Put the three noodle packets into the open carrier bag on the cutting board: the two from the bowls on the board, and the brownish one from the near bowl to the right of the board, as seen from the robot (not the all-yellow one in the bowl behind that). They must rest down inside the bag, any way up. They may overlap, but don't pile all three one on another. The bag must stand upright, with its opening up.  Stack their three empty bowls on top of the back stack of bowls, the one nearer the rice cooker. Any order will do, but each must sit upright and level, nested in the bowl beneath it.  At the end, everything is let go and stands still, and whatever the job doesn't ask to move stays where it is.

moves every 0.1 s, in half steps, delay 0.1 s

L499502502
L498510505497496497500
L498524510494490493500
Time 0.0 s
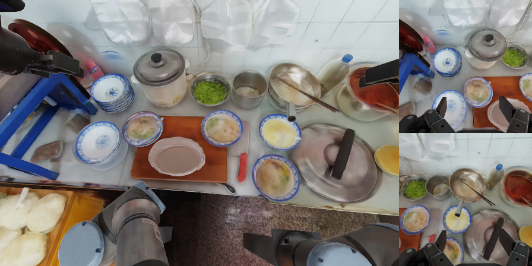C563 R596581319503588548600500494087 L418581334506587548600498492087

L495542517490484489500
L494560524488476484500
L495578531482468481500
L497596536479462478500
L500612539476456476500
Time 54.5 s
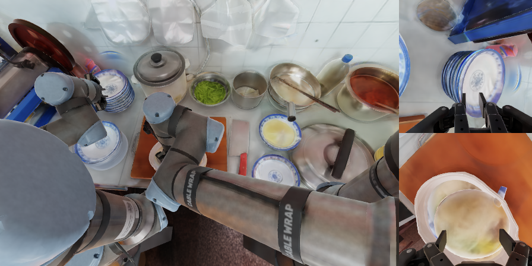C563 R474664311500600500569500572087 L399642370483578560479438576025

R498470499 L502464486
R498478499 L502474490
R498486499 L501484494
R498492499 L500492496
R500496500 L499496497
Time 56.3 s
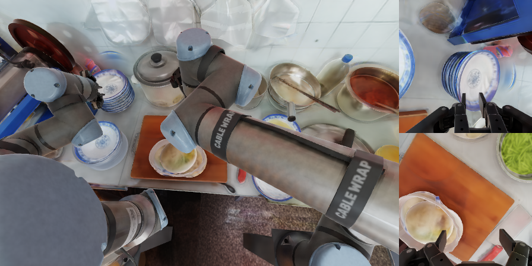C563 R498641336500600500585500552087 L400637368484578560479438576025

R691380593500546500500
R701378580500546500500
R681392564500540500500
R636420542500530500500
R587450525500520500500
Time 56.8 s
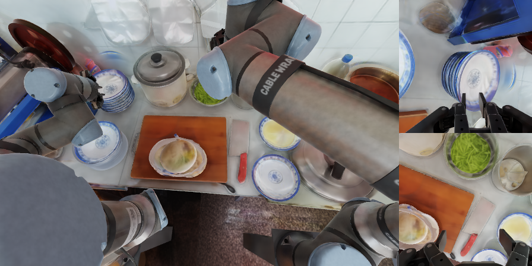C563 R527623351500600500595500530087 L400637369484578560479438576025

R547472512500510500500
R524486506
R512492503
R506496501
R504498502
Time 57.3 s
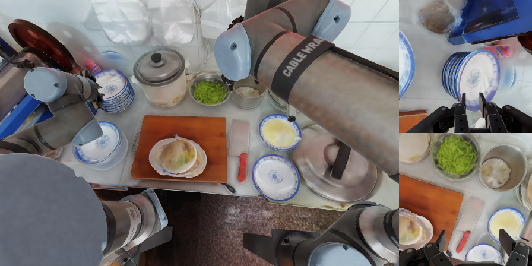C563 R533620352500600500597500526087 L400637369484578560479438575025

hold
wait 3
L510502502500502500500
L537506505500508500500
L580514511500518500500
L634524513500532500500
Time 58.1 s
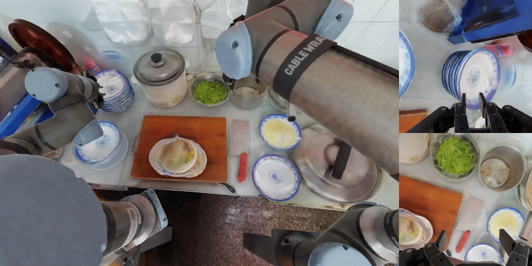C563 R533619352500600500597500525087 L402637369485578560481438576025

L690536509498544499500
L743544500498558499500
L703538495498548499500
L736544479498556499500
L766548455497564501500
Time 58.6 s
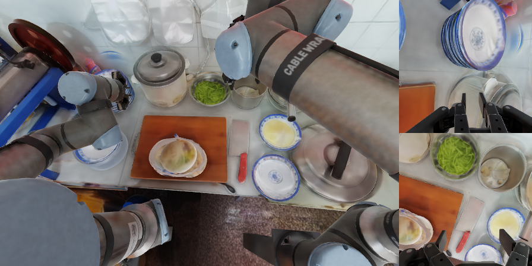C563 R533619352500600500597500526087 L431642370499579562499438579025

L719540459497552501500
L756546429497562501500
L782552395497570501500
L729544406498558499500
L755550372497566501500
